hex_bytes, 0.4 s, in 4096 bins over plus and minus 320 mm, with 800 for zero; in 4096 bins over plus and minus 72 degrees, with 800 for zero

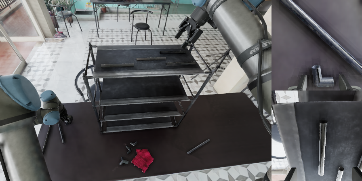R 237 335 622, -42 91 -6, 13 0 -99, 87. L -460 933 488, 1 100 0, -96 1 28, 56. Camera 945, 4 75 66, 100 -6 0

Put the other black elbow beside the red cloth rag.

8008008008008008000098048067FE7FA801801FFE
